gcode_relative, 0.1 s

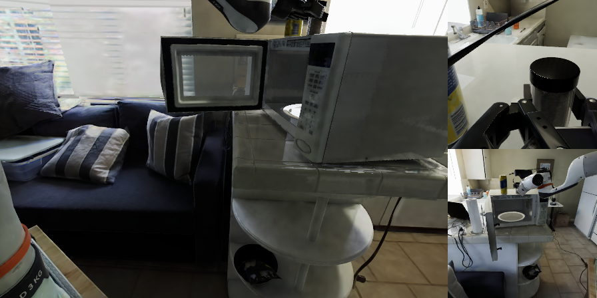R 804 -166 948, 79 -57 -21, -59 -81 0, 43. Camera 22 -376 863, 75 51 -43, 58 -82 3

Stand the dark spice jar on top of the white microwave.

G91 G1 X-0.7 Y-0.1 Z-0.1 A0.0 B0.0 C0.0 S3.7
